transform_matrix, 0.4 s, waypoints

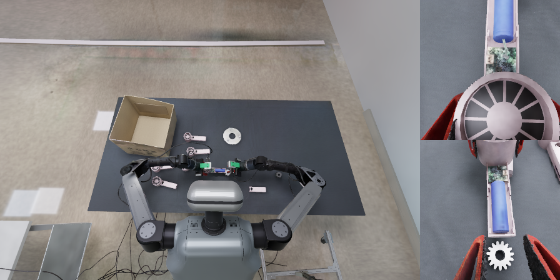R 345 -114 121, 3 72 -69, 100 -5 -2, 33. L 350 35 89, 0 -57 -82, -100 1 0, 57. Camera 73 28 1246, 39 -2 -92, -1 -100 2
right matrix: 0.047 0.999 0.026 0.345 0.690 -0.052 0.722 -0.114 0.722 -0.016 -0.691 0.121; gripper: 0.033
left matrix: -0.011 -1.000 -0.004 0.350 -0.823 0.011 -0.568 0.035 0.568 -0.003 -0.823 0.089; gripper: 0.057

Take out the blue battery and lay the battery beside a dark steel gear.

right matrix: 0.023 1.000 0.015 0.346 0.707 -0.027 0.707 -0.068 0.707 -0.006 -0.707 0.124
left matrix: -0.011 -1.000 -0.003 0.350 -0.823 0.011 -0.567 0.035 0.567 -0.004 -0.824 0.089; gripper: 0.017
